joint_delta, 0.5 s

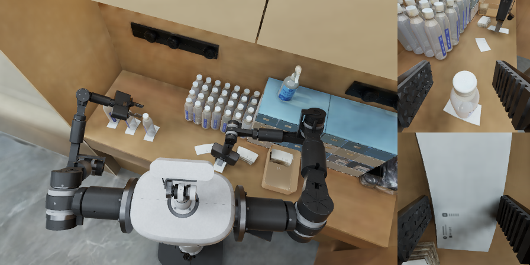R joints -21 75 -7 -94 69 76 -74, 359 -157 50, 0 6 -100, 41 91 6, 59. L joints -115 -73 95 -102 -79 96 54, 535 297 247, 5 -87 -50, -100 -6 0, 54. Camera -155 -48 1346, 47 2 -88, 7 -100 1

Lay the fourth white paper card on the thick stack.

R367414694420384608767489 L500500500500500500500499
